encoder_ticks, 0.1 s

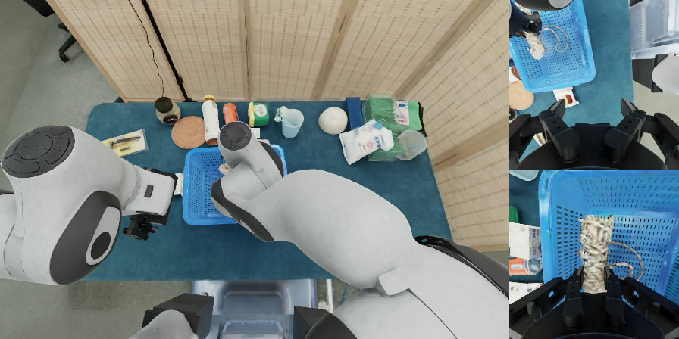R joints 22 26 10 -117 -16 152 77, 539 82 97, 17 3 -99, -96 -22 -17, 30. L joints -1 -41 0 -154 0 114 46, 333 244 309, 1 1 -100, -100 4 -1, 85. Camera 244 1 858, 36 5 -93, 10 -99 -1
2300,2345,2162,713,1862,3772,2919,30,2038,1582,2044,297,2052,3341,2570,85

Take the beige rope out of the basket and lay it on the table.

2290,2316,2174,710,1879,3745,2903,0,2038,1582,2044,297,2052,3341,2570,85
